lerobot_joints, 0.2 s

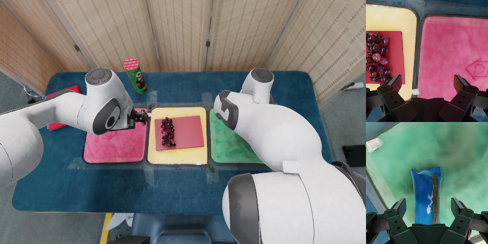R joints 13 34 -15 -110 13 141 59, 624 -267 44, -1 0 -100, -91 41 0, 72. L joints 40 16 -46 -127 16 137 110, 542 197 138, 0 -1 -100, -14 99 -1, 85. Camera 231 -57 881, 40 6 -91, 5 -100 -4
{"right_j1.pos": 13.5, "right_j2.pos": 33.6, "right_j3.pos": -15.3, "right_j4.pos": -109.8, "right_j5.pos": 13.1, "right_j6.pos": 141.3, "right_j7.pos": 59.1, "right_grip.pos": 85, "left_j1.pos": 40.0, "left_j2.pos": 15.8, "left_j3.pos": -45.8, "left_j4.pos": -127.2, "left_j5.pos": 16.4, "left_j6.pos": 137.2, "left_j7.pos": 110.0, "left_grip.pos": 99}

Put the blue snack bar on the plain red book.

{"right_j1.pos": 12.9, "right_j2.pos": 35.1, "right_j3.pos": -14.6, "right_j4.pos": -109.3, "right_j5.pos": 13.9, "right_j6.pos": 142.5, "right_j7.pos": 58.5, "right_grip.pos": 85, "left_j1.pos": 40.0, "left_j2.pos": 15.8, "left_j3.pos": -45.8, "left_j4.pos": -127.2, "left_j5.pos": 16.4, "left_j6.pos": 137.2, "left_j7.pos": 110.0, "left_grip.pos": 99}
